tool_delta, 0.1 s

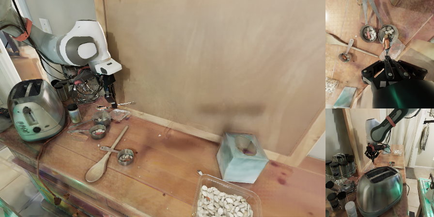R -201 419 616, 15 99 -1, -16 3 99, 6. Camera 528, 3 57 82, 100 -6 0

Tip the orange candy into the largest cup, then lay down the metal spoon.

R518519503499495511495
